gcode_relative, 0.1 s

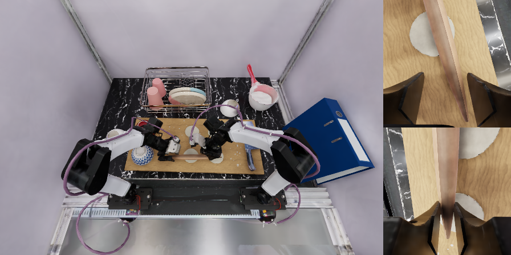R 184 -69 50, -15 44 -89, 99 -1 -17, 20. L 195 104 55, -15 -75 -64, -96 27 -10, 63. Camera -121 11 854, 51 1 -86, 0 -100 -1

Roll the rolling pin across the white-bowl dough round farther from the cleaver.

T1 G91 G1 X-0.6 Y-0.5 Z-0.7 A0.0 B0.0 C0.0 S8.0
T2 G91 G1 X0.0 Y0.0 Z0.0 A0.0 B0.0 C0.0 S64.0
